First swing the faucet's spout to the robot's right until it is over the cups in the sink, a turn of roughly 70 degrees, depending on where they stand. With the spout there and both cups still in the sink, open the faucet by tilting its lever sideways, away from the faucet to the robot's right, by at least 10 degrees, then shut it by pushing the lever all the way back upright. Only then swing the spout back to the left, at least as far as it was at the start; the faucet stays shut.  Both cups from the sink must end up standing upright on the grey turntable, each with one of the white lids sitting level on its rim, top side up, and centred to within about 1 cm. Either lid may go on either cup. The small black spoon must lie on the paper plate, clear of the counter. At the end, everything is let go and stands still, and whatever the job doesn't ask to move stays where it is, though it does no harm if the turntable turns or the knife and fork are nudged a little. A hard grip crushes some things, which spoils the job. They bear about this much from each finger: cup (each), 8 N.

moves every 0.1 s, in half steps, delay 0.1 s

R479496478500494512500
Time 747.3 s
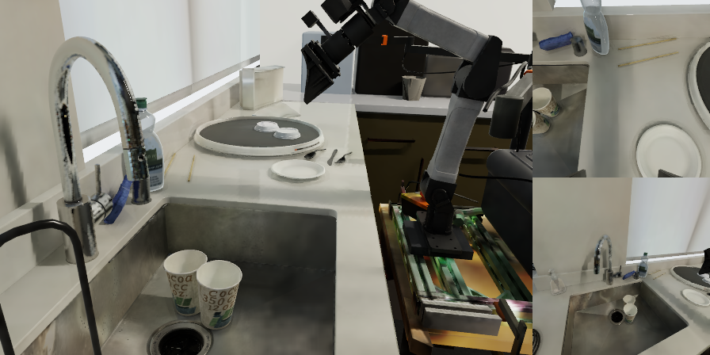C521 R524543495427567513518501598074

R458492455499490522500
R456494452499490524500
R450502439497488525500
R446506440495488527500
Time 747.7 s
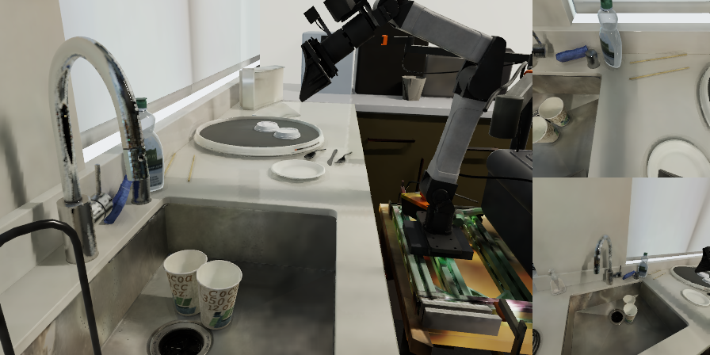C521 R518541488419558508511503599074

R439508432497486530500
R437508429497486530500
R437506429497488533500
R438504430497488533500
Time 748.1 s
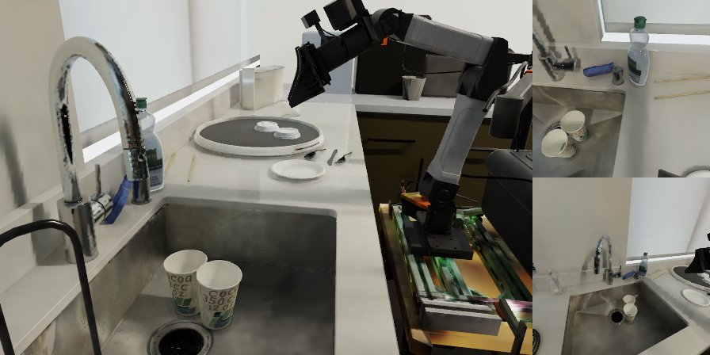C521 R510543475412547497500505600074

R439500432498490534500
R437496433498488534500
R436496432496488535500
R436500432496488535500
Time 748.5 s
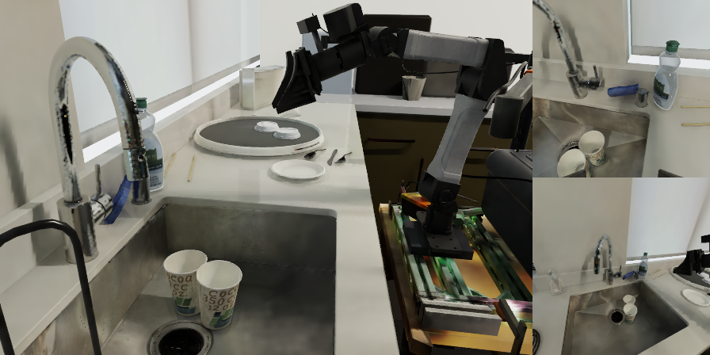C521 R502542464406531488489506599074

R434510428497488533500
R432520425499488529500
R447526448500494519500
R450528446502494518500
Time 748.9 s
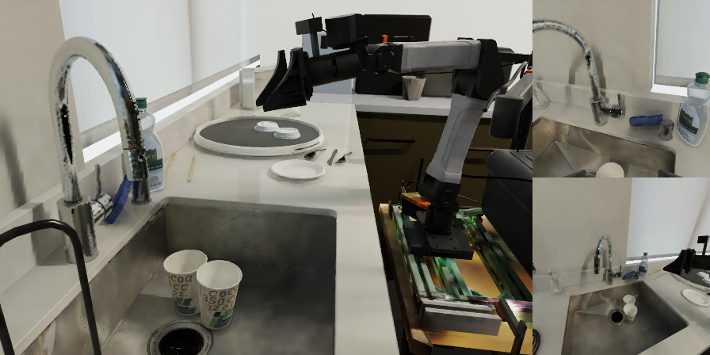C521 R494540452403514478479507598074

R451526444501494521500
R445526428501490525500
R456538440503494517500
R457536439502494518500
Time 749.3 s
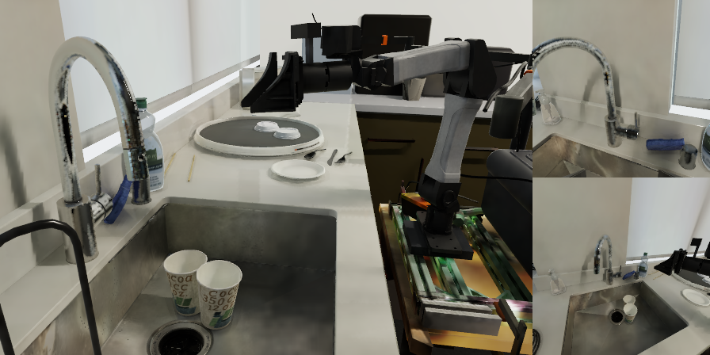C521 R488539442404501472472505596074

R460526436500496523500
R455520424498494527500
R465528440500496519500
R469538439501498516500
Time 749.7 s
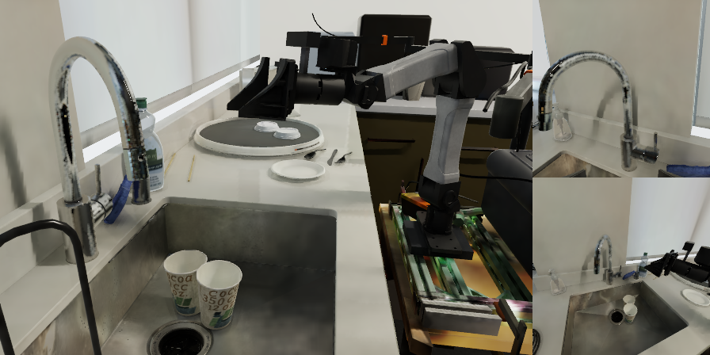C521 R483538430407488467466504594074

R470536436500500514500
R469538420499498517500
R474542436502500511500
R475534438501500509500
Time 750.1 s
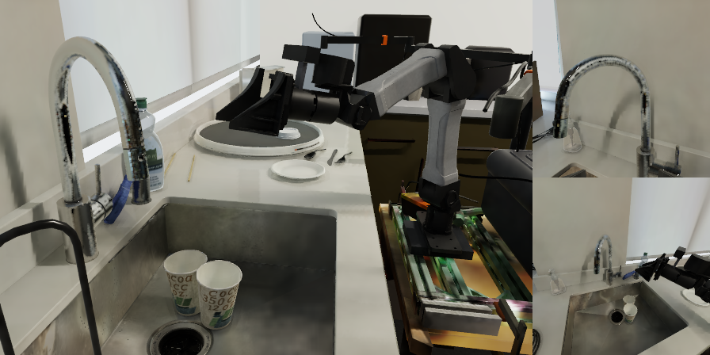C521 R480542419409481463462502592074

R478520438499502510500
R478514424497500514500
R483522431499500510500
R483536428500500507500
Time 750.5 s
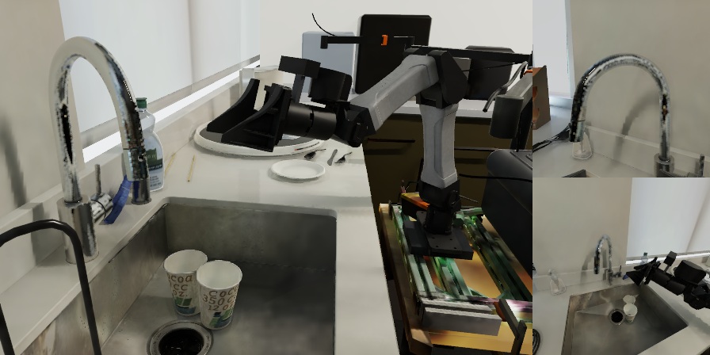C521 R478542407412474460458502591074

R481538432500502507500
R480534430500502507500
R485536434501500506500
R487532454
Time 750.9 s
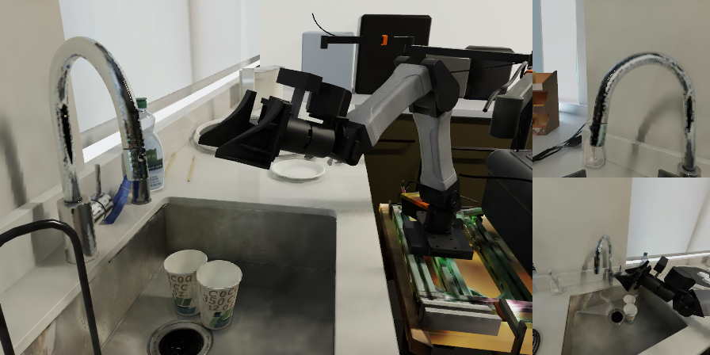C521 R477544396415469458456501590074

R486532466502504503500
R485530472
R485534469501504502500
R487540468
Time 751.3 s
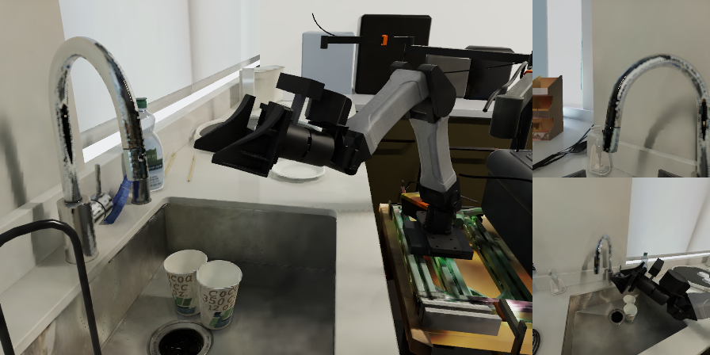C521 R476543392416465458455501589074

R489544471
R489544474505502497500
R489542474
R489542474
